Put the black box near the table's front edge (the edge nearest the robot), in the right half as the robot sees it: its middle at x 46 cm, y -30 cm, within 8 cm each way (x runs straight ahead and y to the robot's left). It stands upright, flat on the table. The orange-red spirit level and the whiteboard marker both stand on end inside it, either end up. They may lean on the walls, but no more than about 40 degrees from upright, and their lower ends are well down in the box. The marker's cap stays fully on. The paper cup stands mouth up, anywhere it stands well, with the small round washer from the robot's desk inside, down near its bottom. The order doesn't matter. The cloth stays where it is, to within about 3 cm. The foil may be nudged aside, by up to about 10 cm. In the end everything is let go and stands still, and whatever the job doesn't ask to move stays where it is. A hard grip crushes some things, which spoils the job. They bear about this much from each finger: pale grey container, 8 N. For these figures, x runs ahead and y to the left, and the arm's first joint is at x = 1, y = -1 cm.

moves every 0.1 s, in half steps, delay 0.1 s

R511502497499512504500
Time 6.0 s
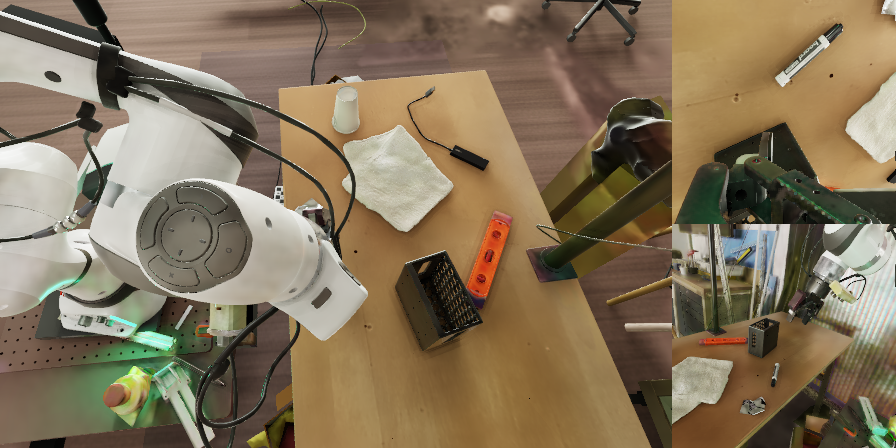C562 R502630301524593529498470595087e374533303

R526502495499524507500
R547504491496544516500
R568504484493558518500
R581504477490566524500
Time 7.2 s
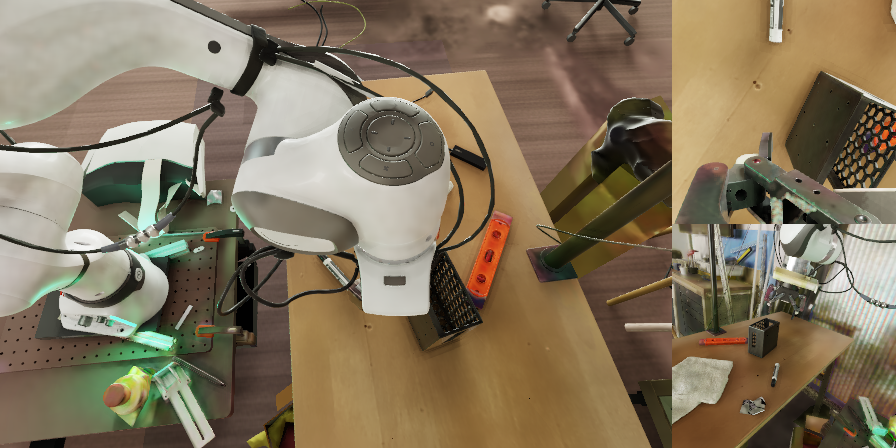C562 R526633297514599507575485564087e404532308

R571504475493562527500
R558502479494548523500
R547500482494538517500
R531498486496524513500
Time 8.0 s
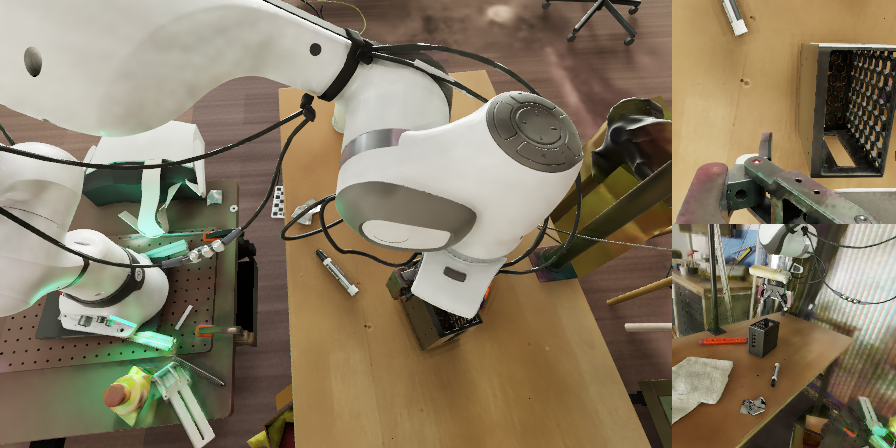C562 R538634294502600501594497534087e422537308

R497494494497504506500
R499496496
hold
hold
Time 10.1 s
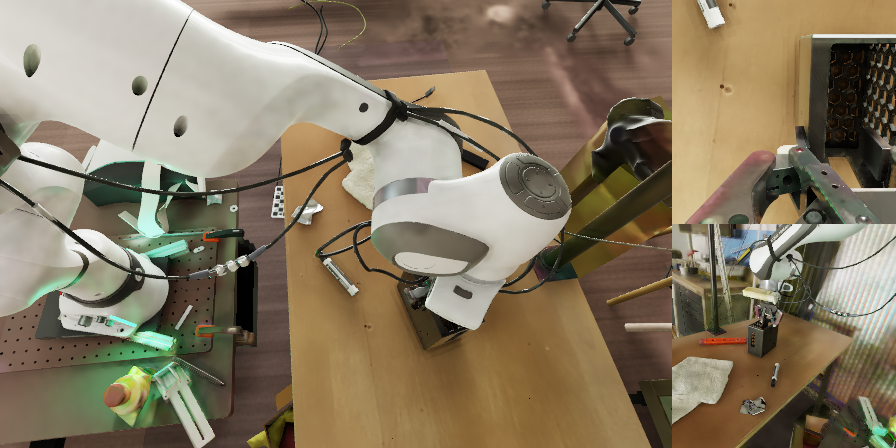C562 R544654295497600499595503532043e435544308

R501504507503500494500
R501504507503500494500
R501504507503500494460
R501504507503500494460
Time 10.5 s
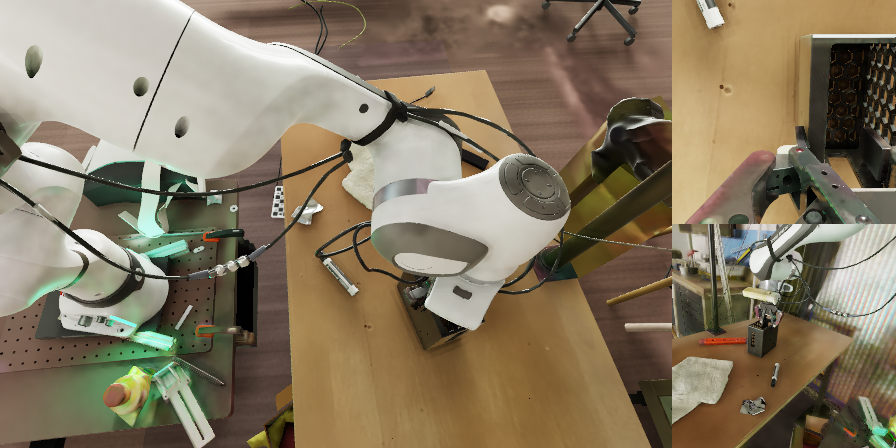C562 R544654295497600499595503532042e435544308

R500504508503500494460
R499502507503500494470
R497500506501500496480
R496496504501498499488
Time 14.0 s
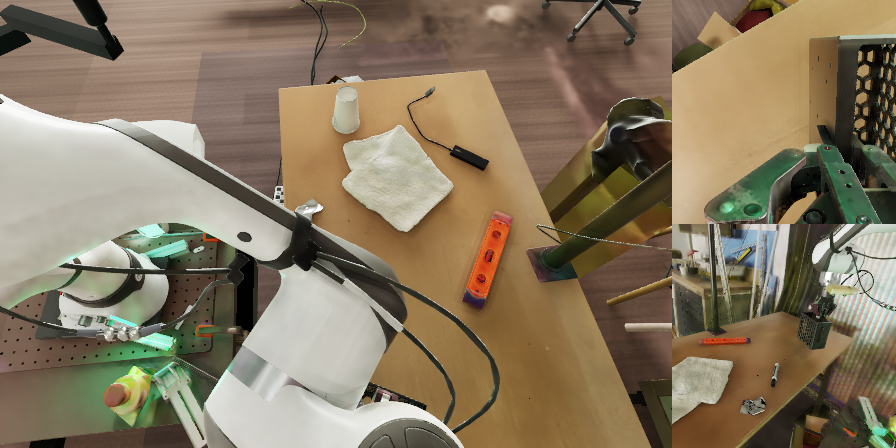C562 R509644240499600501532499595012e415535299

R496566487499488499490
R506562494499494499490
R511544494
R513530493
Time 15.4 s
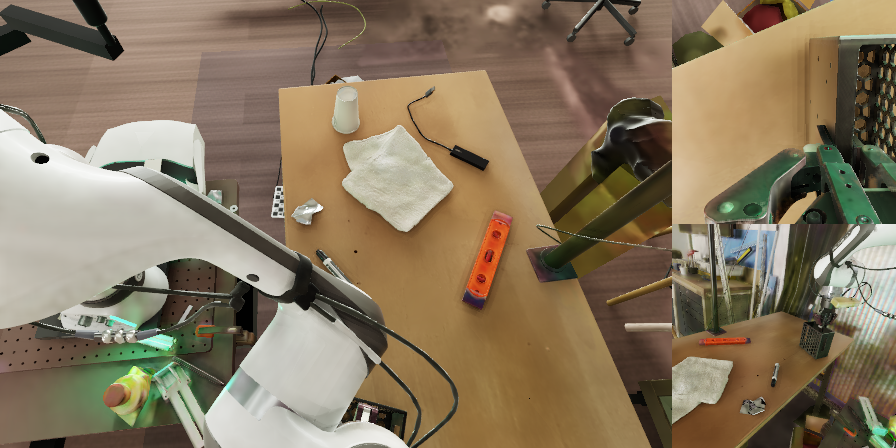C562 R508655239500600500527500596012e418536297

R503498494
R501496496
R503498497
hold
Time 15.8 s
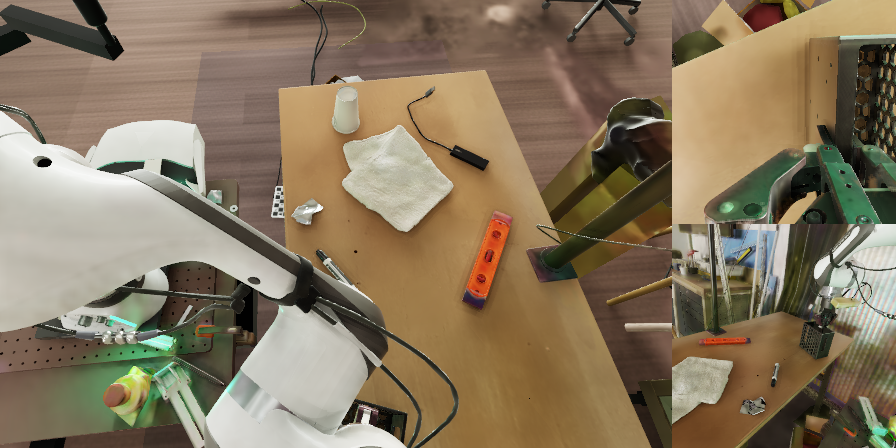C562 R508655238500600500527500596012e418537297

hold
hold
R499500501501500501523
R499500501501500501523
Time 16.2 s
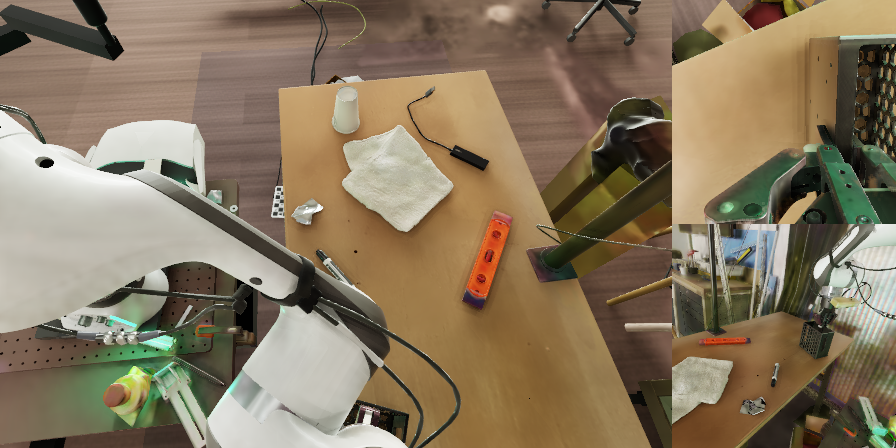C562 R509655238500600500527500596012e418537297

R497498500501500501522
R496500501501500501513
R494502503
R493504504
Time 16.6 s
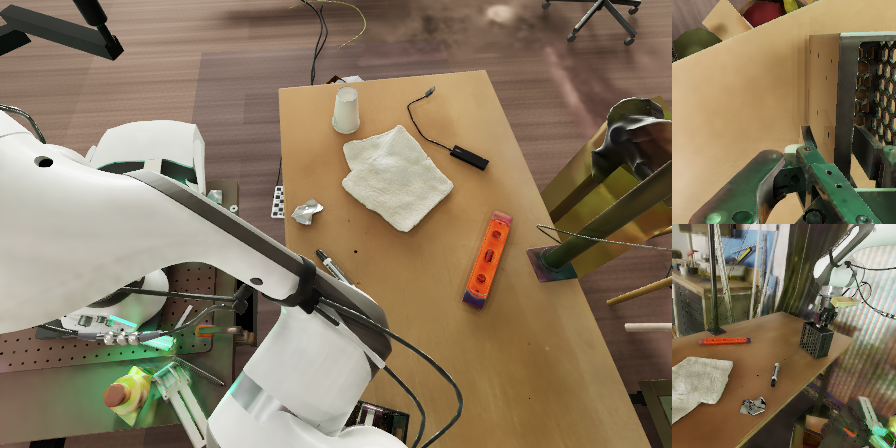C562 R510654238501600500527500596035e418537297

R494502503
R496502501
hold
hold
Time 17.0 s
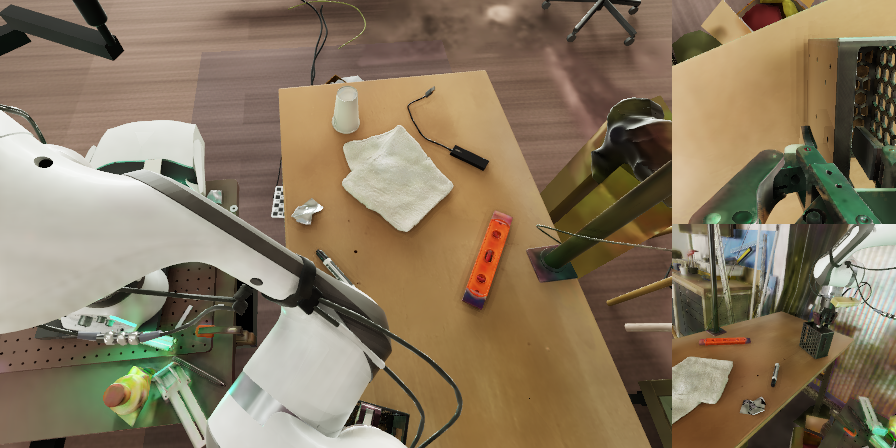C562 R509654238500600501527499596035e418537297

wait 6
R499482501
R499462501
R500430511500502503500
R500402520501504504500
R501390544504508510509
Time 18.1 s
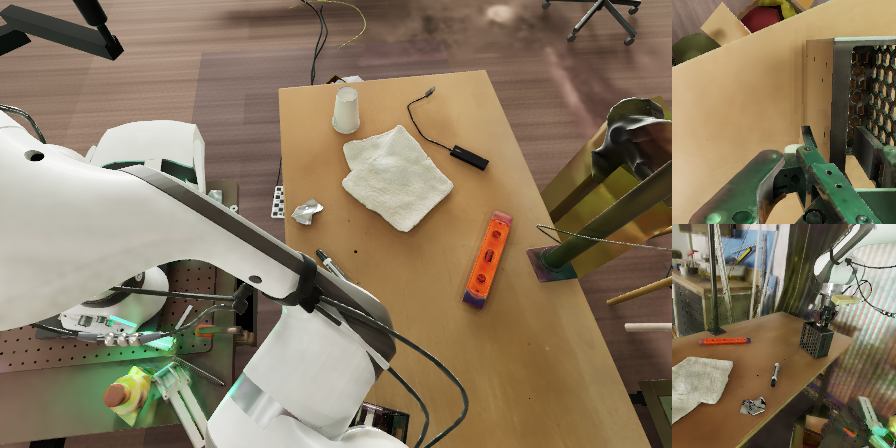C562 R509651238499600502527499596035e418536297

R502390565506514514509
R506406598510522521506
R510422619511528528500
R511456632515532535500
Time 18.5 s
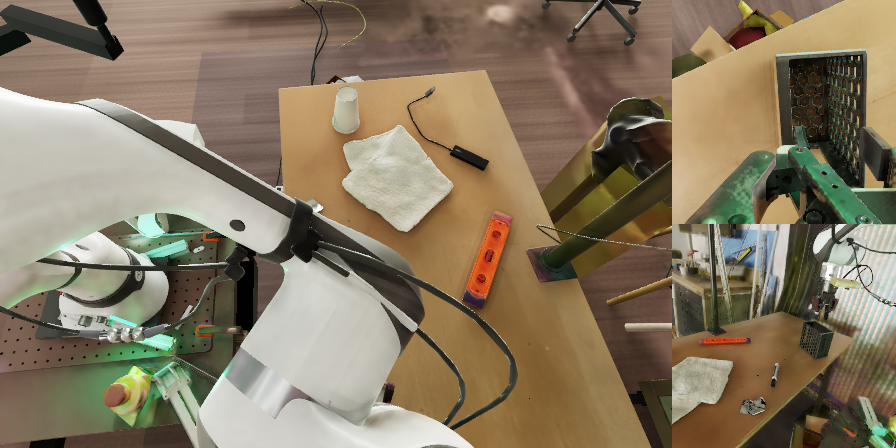C562 R509636248492599508532495595044e415535299

R516484636518536538500
R519522630518538541500
R523552620519538543500
R523578615518538544500
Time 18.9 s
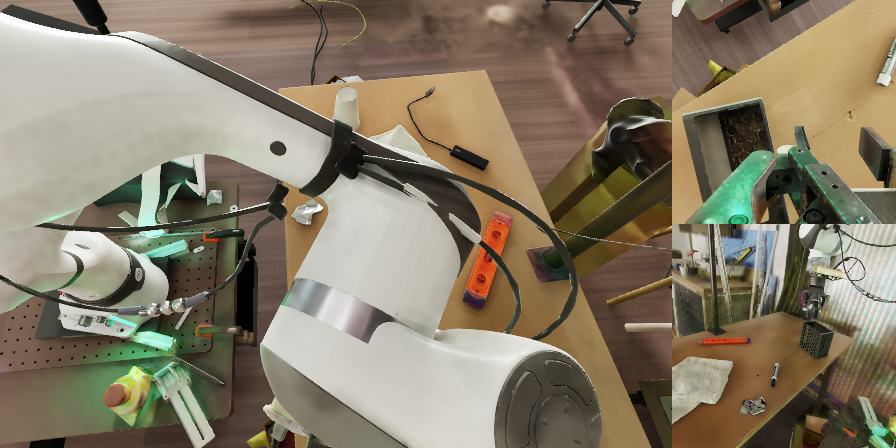C562 R509633270477595522546491588044e419537301

R524592611518538544500
R523602606518538547500
R523608606518538547500
R520604595514536543500
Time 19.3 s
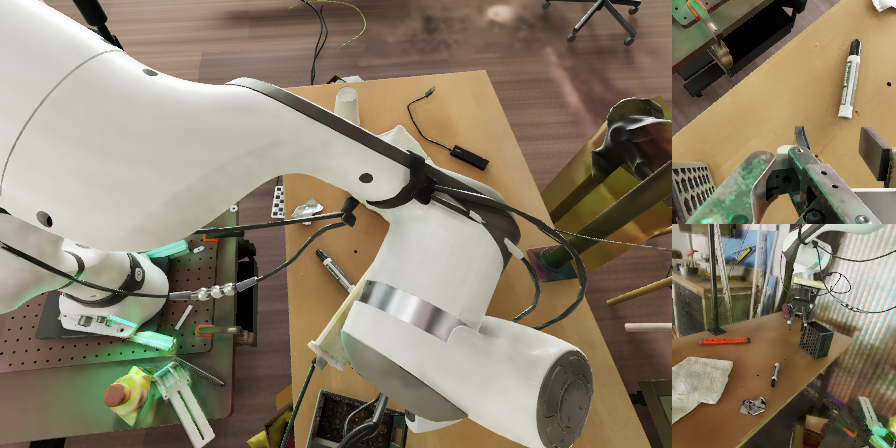C562 R511646288463584540562490578044e432543300

R520598584512532538500
R516574562508526531500
R514554545504520527500
R511528526498514518500
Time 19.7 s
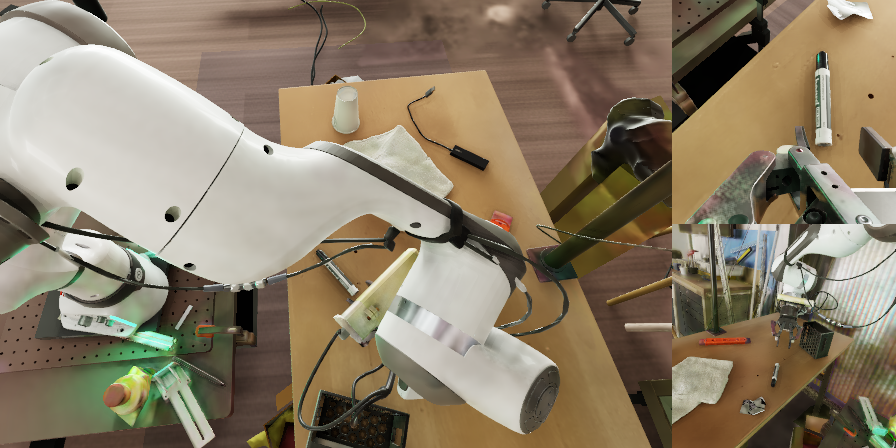C562 R513662302456572554573494568044e444552299

R510508513496510513500
R507498504493508510500
R507494501493506507500
R504496501493506507500
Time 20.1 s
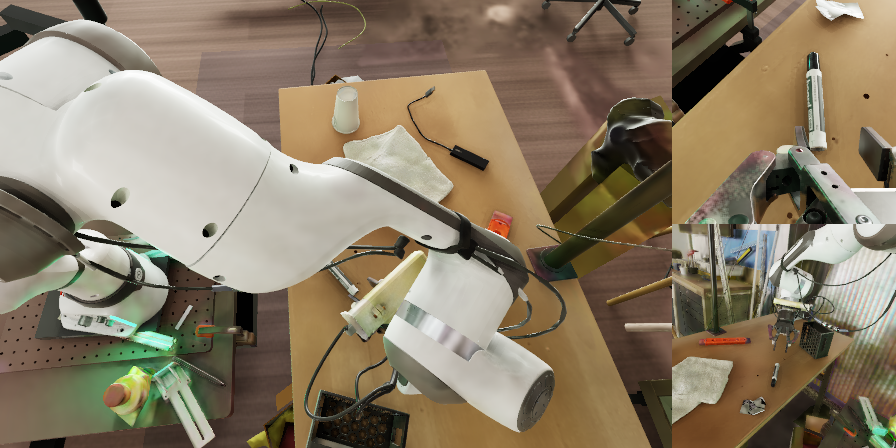C562 R513663303455570556575495566044e447554298

R501498501493506507500
R501500501493504507500
R500502500494502506500
hold
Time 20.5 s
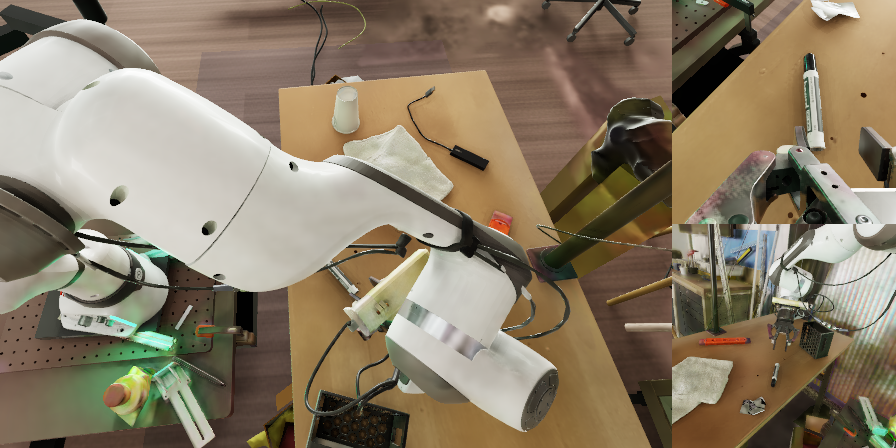C562 R514662303455570556577498564044e447554298

R500504497
R497504494
R497502494
R496502493
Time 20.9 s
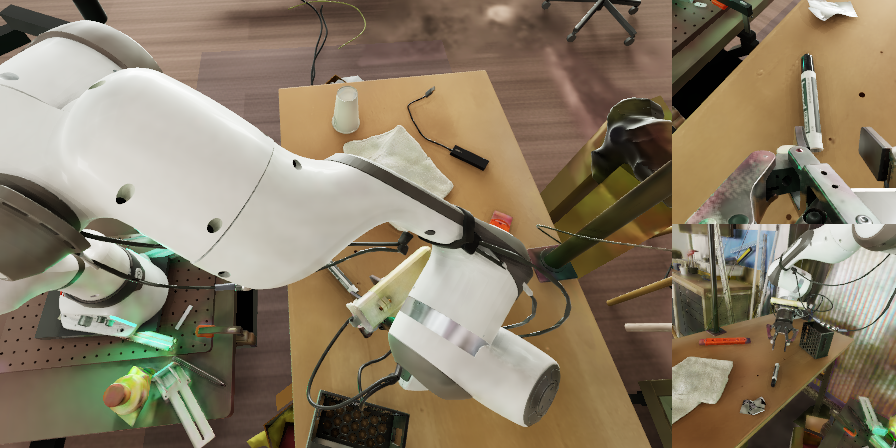C562 R514663304454570555577500564044e448555299

R497500494
R499500496
hold
hold
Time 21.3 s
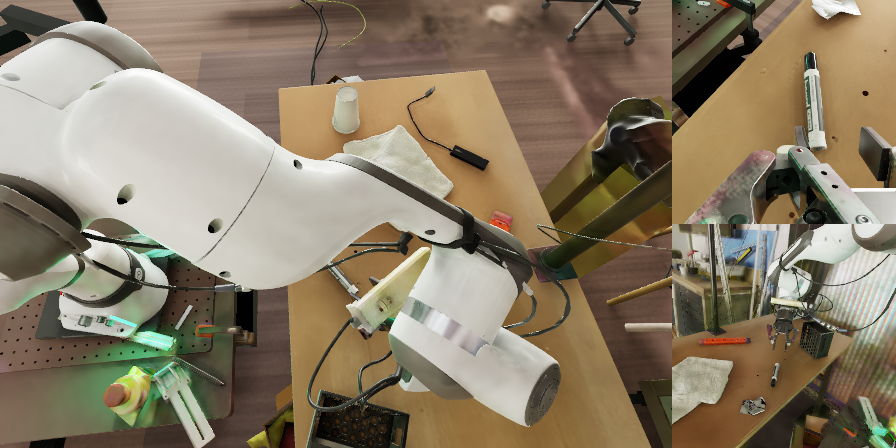C562 R514663303454570554576501564044e448555299

hold
R493516507
R486534514
R477560525500500497500
R471584534
R474582534
R479568529501500493500
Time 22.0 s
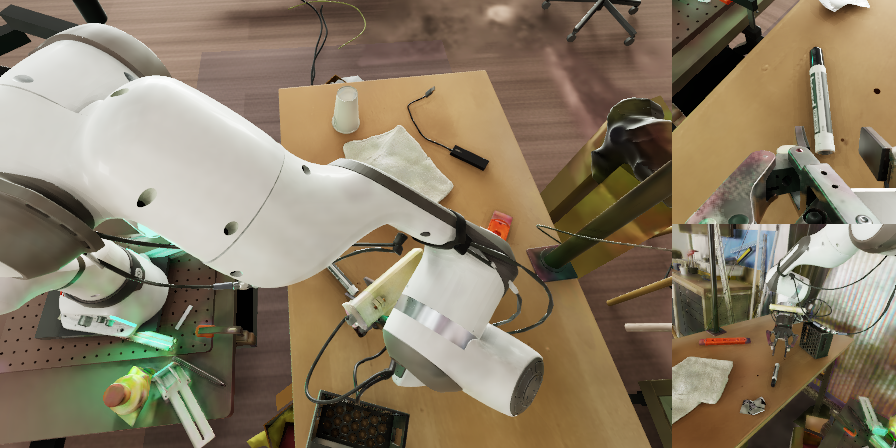C562 R511671306452570553576503565044e449556300

R487546524503500492500
R494528520503502492500
R500516514504502490500
R503510514504504490500
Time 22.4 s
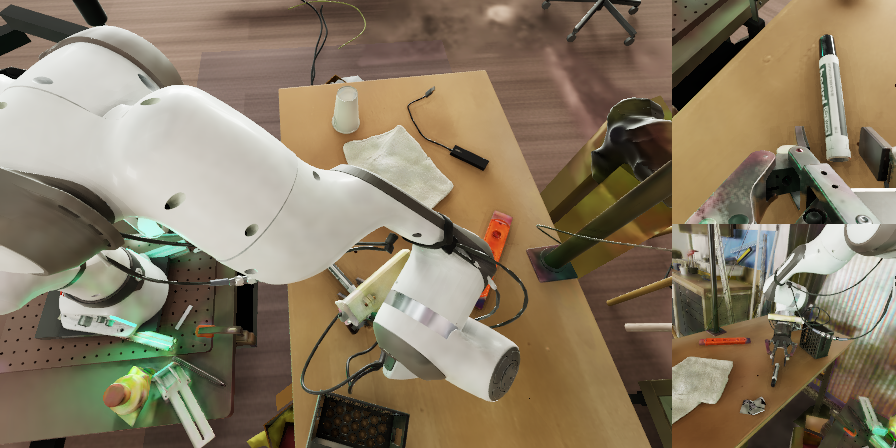C562 R508676307451570552575504566044e450557300

R504508513504504490500
R503508514504504490500
R501508513506504492500
R501506513506504492500
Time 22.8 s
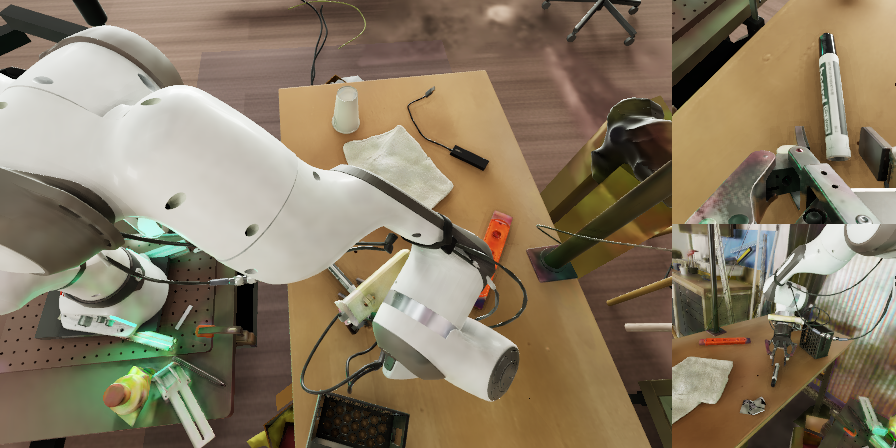C562 R509677308451570552575503566044e450557301

R500504511504502493460
R499500507501502496460
R499494504500500497460
R497492503500500497470
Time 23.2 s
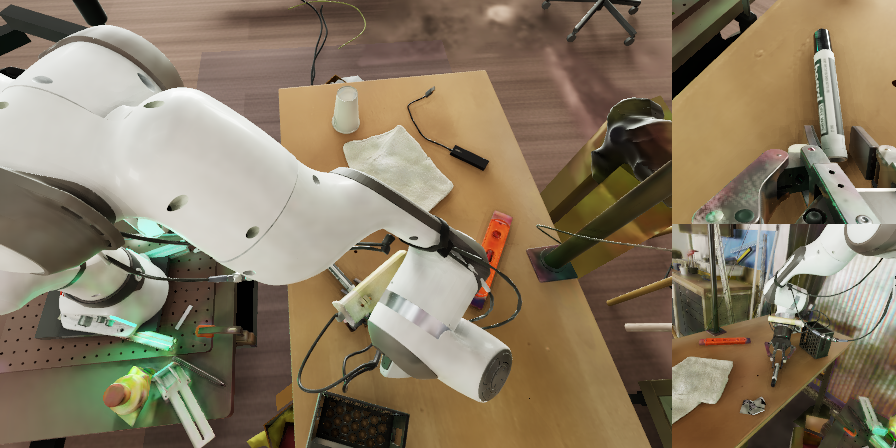C562 R509678309454570554576500565025e450557301

R497492500500500500480
R499494499500500500483
R500498497500500500483
R500500497500500500483
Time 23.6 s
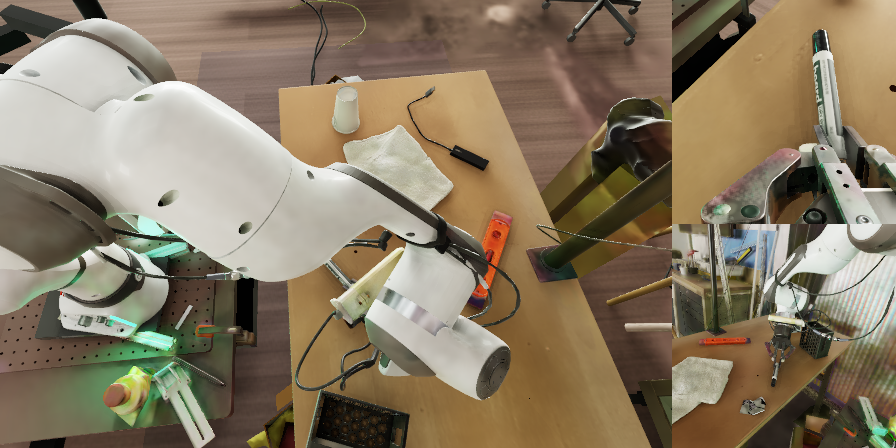C562 R509677309454571554576499565017e449556301

hold
hold
hold
hold
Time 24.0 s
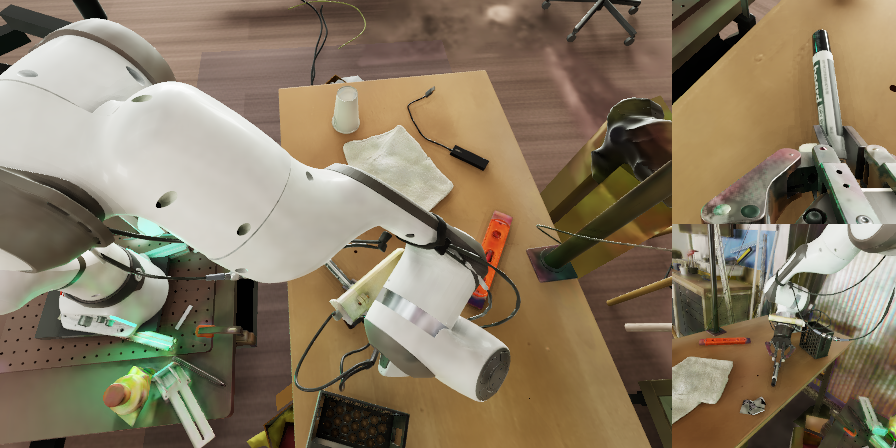C562 R509677309455571554576499565017e448555301

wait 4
R500482497
R500462497
R502424490497494494490
R500392483497490489490
R496364465493478476490
R493352450489470466490
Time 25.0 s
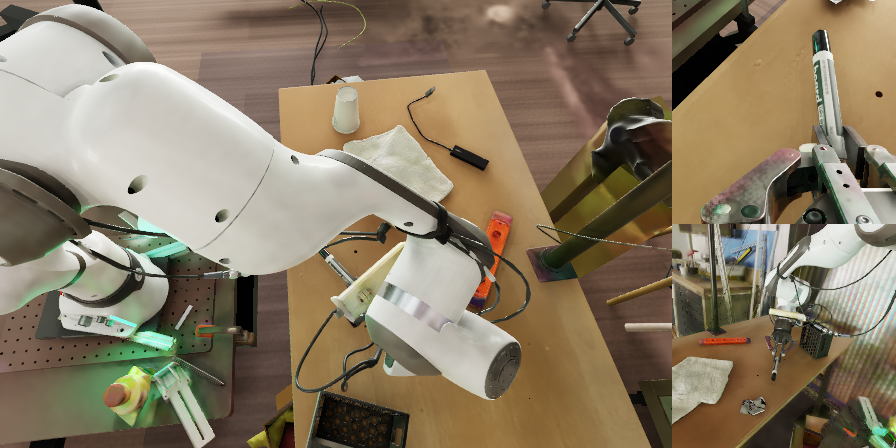C562 R511667307458575551573495568017e443550301

R489348438486462455490
R485350431485458448490
R487356426485454442490
R488362425484452440490
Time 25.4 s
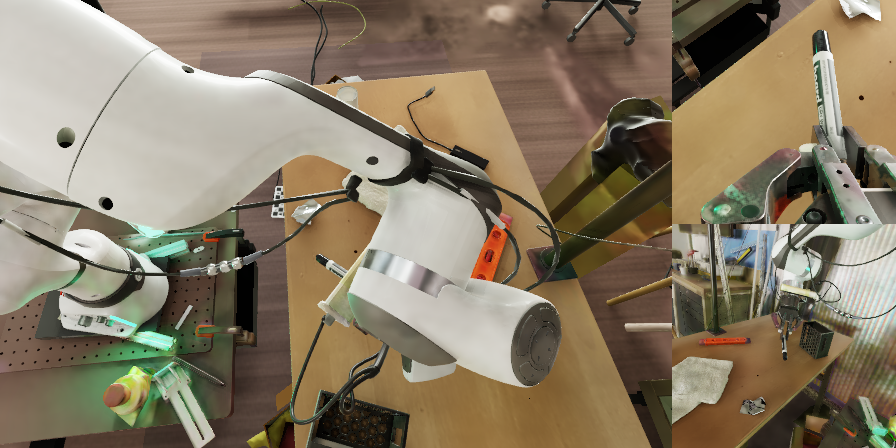C562 R513648299467586540559485580017e430541303

R491370422482452439490
R492376421484452438490
R494386416484452438490
R495394412484452438490
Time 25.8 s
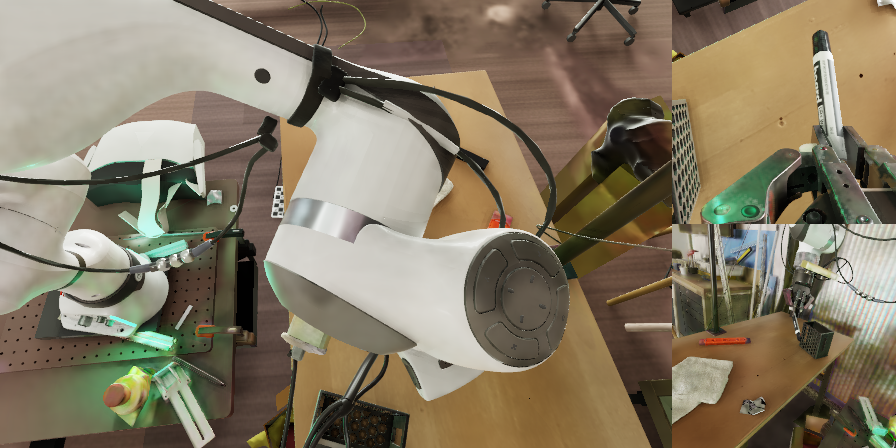C562 R515627287489596526532478592017e411534305

R498406404482452439490
R500418400482450439490
R502440385482450439490
R507458376482450439490
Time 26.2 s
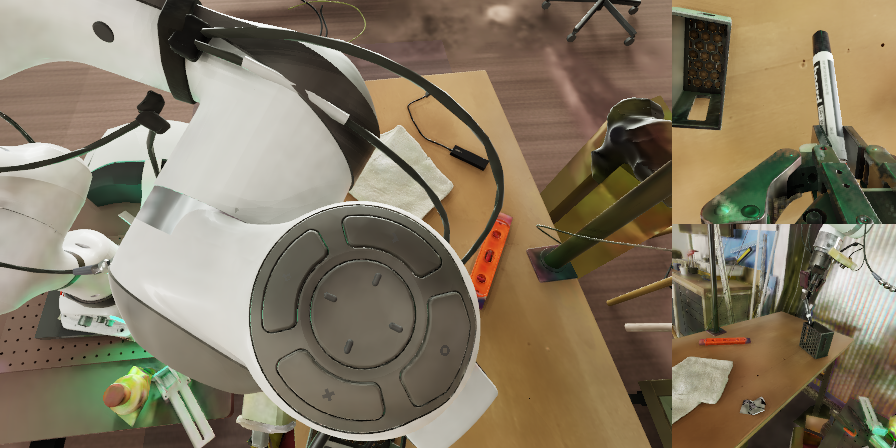C562 R516612272515597518502482598017e396531305

R511484371485452439490
R515502370488454442490
R512526398489464455490
R513540428492472466490
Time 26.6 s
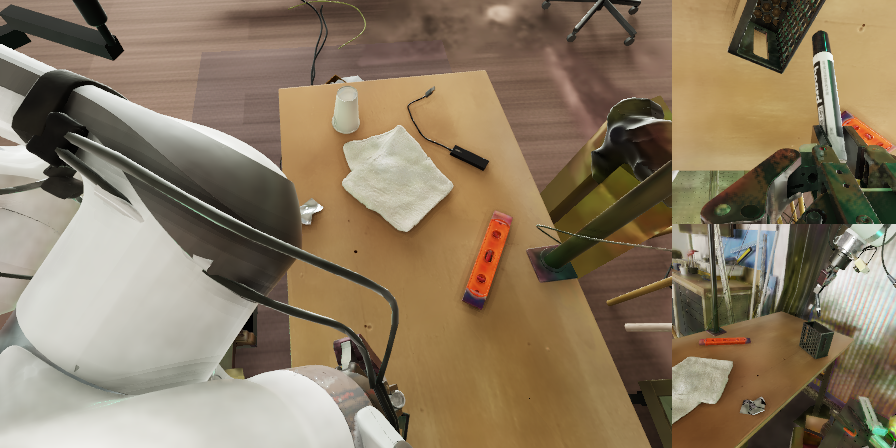C562 R517608252540590516475494597017e389531304

R517544463495482480490
R521544487499490490490
R523530497499494496490
R521518499
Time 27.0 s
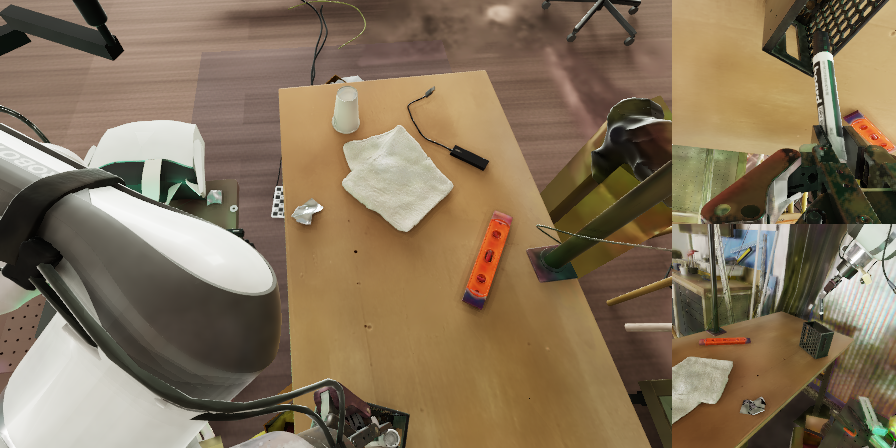C562 R516614246548586518466499594017e390531302

R518508499
R516502496
R514502497
R514502497
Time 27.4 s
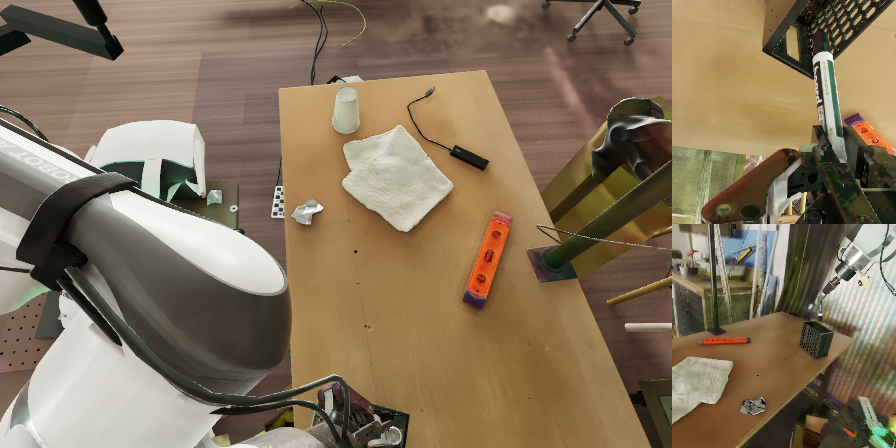C562 R517615246548586517466500594017e391531302

R513502496
R510502496
R509500494
R507496496
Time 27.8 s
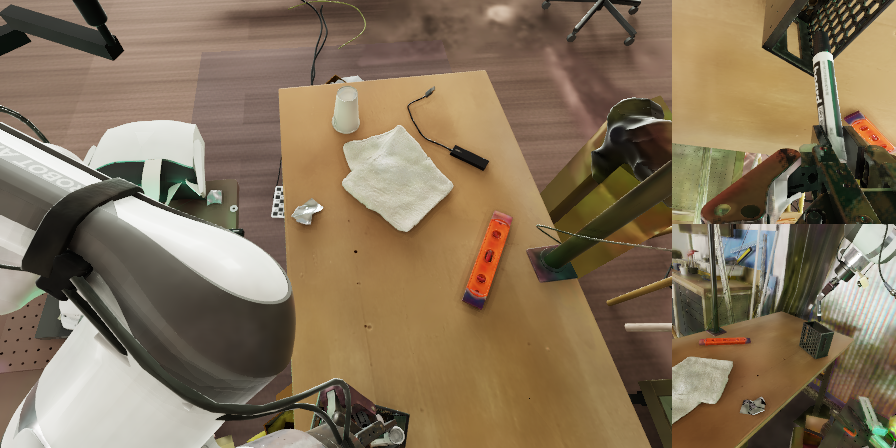C562 R518616246548586518465500594017e391531301

R506496497
R503496497
hold
hold
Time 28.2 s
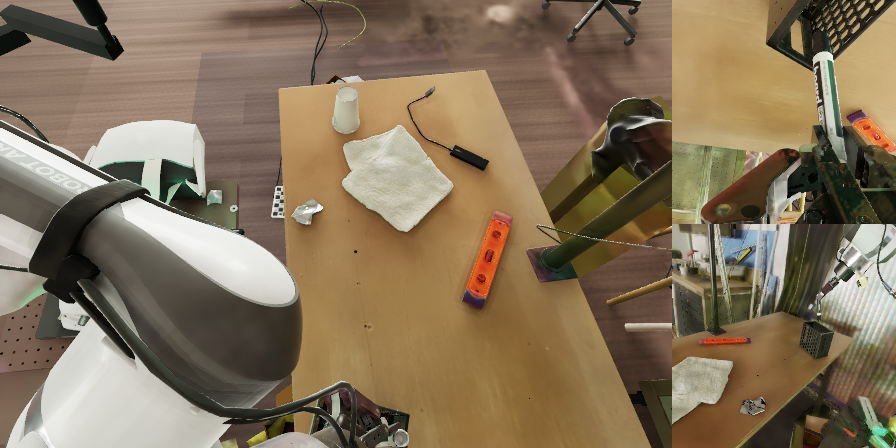C562 R519615245549586518465500594017e392531301

hold
R497500503
R497500503
R497500503
R497500503
R497500503
R497500503
R497500503
R497500503
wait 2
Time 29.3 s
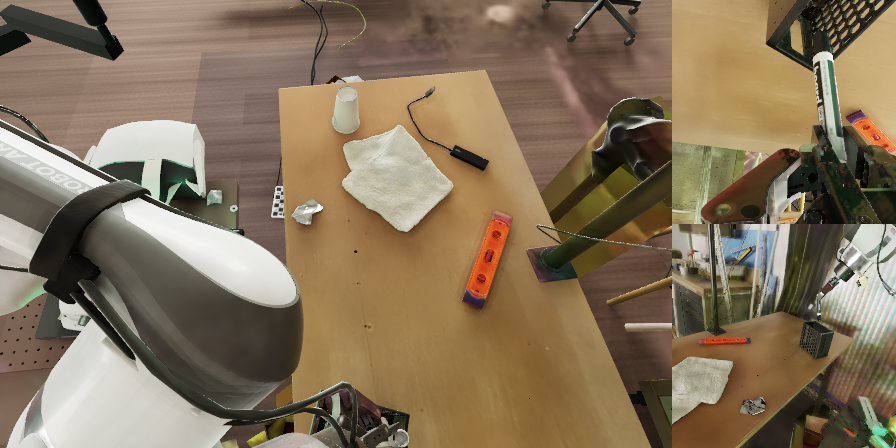C562 R519615246548586518465500594017e393531301

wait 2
R497514500
R496528501
R496558501
R497586500
R499606496
R501616493
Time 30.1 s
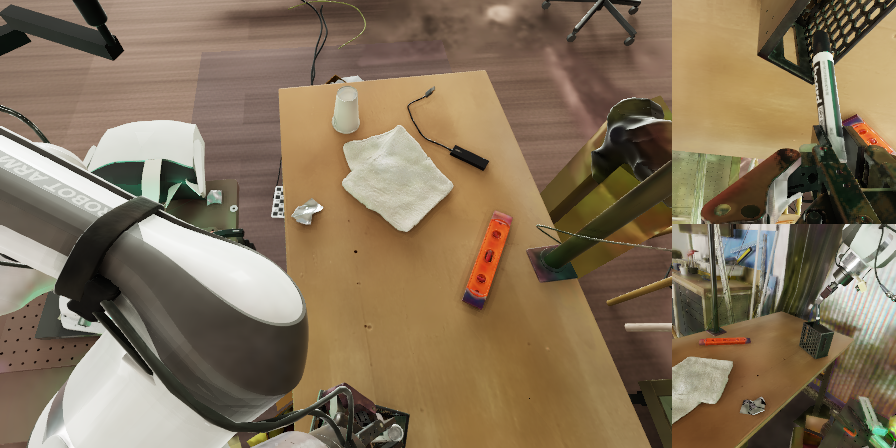C562 R518622247548585520465497594017e395531301

R503614494
R504612493493500499490
R503602492493500499490
R502596490493500499490
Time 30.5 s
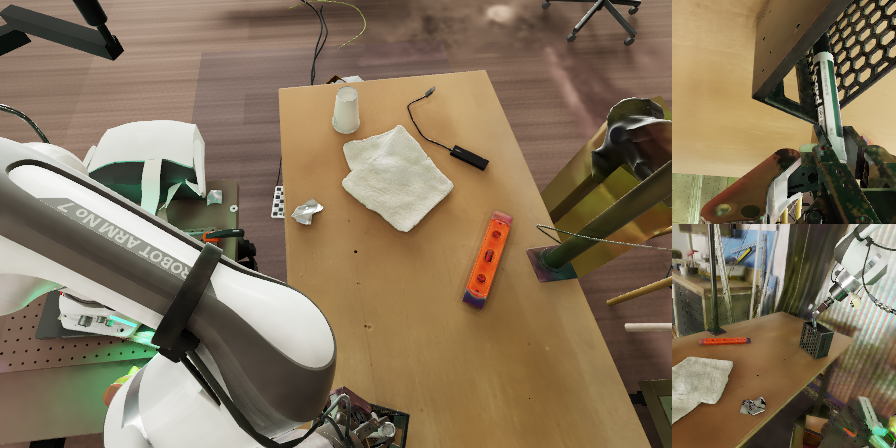C562 R518637247548585521465497593017e402532300

R500580489492500500490
R499566490492502500490
R499548490492502500490
R499534493493502499490
